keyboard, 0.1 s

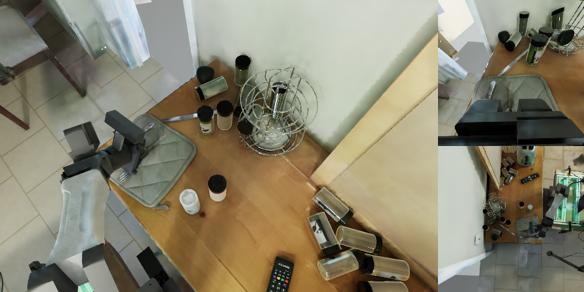R -210 711 303, 46 61 65, 80 4 -60, 4. Camera 732, -1 91 41, 100 1 0

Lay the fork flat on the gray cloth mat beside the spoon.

> f2 x4
